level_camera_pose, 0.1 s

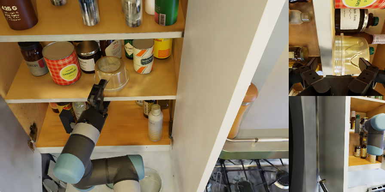R -136 614 556, 24 0 97, 0 -100 0, 85. Camera 1478, -1 75 66, 100 2 0
R466653389524500597500400500085

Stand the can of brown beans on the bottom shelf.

R465653383524500597501400500085
